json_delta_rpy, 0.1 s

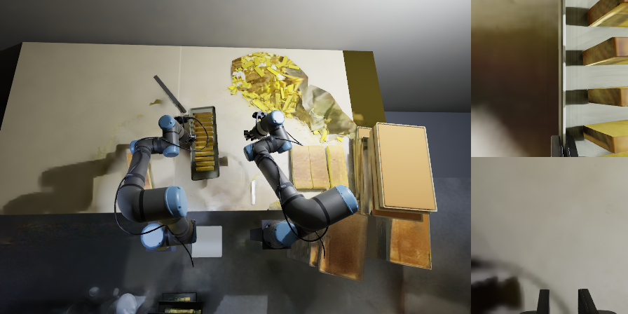R 516 -168 174, 4 28 -96, 0 -96 -28, 25. L 522 171 88, 3 -28 -96, 7 -96 28, 5. Camera -4 1 1566, 28 -6 -96, -2 -100 6

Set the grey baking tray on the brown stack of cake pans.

{"right": {"position": {"x": 1.5, "y": 2.8, "z": -3.1}, "rotation": {"roll": 0.3, "pitch": 0.3, "yaw": 0.0}, "grip": 0.20}, "left": {"position": {"x": 0.7, "y": -5.8, "z": -1.7}, "rotation": {"roll": 0.0, "pitch": -0.1, "yaw": -0.6}, "grip": 0.00}}
